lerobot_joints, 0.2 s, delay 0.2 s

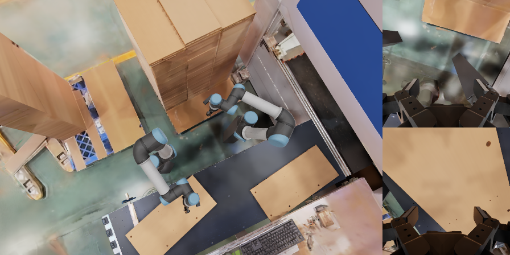R joints -300 -99 122 -116 -111 -67, 396 -349 205, 10 -34 -93, 95 -23 19, 85. L joints -205 -116 117 -89 -91 18, -166 169 286, 3 3 -100, -31 95 3, 85. Camera 196 -194 1941, -18 8 -98, 42 91 0
{"right_j1.pos": -300.3, "right_j2.pos": -99.1, "right_j3.pos": 122.2, "right_j4.pos": -116.4, "right_j5.pos": -111.0, "right_j6.pos": -67.1, "right_grip.pos": 100, "left_j1.pos": -204.9, "left_j2.pos": -115.7, "left_j3.pos": 117.1, "left_j4.pos": -89.3, "left_j5.pos": -90.8, "left_j6.pos": 17.8, "left_grip.pos": 100}

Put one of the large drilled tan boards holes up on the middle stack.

{"right_j1.pos": -305.8, "right_j2.pos": -98.1, "right_j3.pos": 122.8, "right_j4.pos": -117.6, "right_j5.pos": -112.0, "right_j6.pos": -72.3, "right_grip.pos": 100, "left_j1.pos": -204.9, "left_j2.pos": -115.7, "left_j3.pos": 117.1, "left_j4.pos": -89.3, "left_j5.pos": -90.8, "left_j6.pos": 17.8, "left_grip.pos": 100}
